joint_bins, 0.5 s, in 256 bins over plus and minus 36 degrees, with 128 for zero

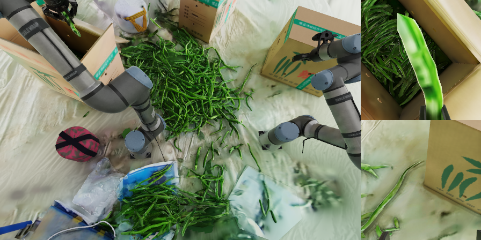R joints -72 -52 -113 -78 81 16, 368 -517 401, 47 -1 -88, 0 -100 1, 87. L joints -48 -98 -36 -126 87 19, 451 662 610, 16 6 -98, 38 -93 0, 17. Camera -261 245 1196, 35 -6 -93, -7 -100 4

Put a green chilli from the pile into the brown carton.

128 128 128 128 128 128 254 134 144 47 194 127 133 50
